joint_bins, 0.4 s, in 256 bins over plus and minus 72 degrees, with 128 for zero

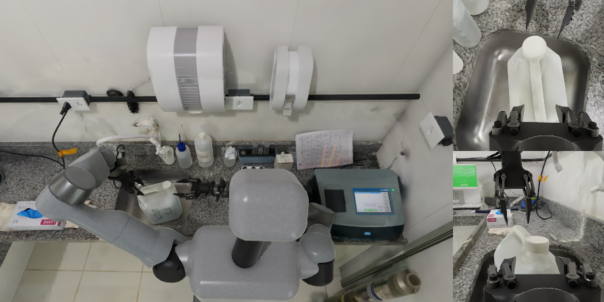R joints -23 69 -39 98 40 -16 -17, 378 301 119, 10 97 -21, 99 -10 0, 64. L joints 78 49 -5 -98 -63 -14 50, 355 450 145, 6 -29 -95, -98 -21 0, 52. Camera -193 27 1265, 56 3 -83, 2 -100 -2

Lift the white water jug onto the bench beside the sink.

128 128 128 128 128 128 128 186 128 127 129 129 126 128 130 152
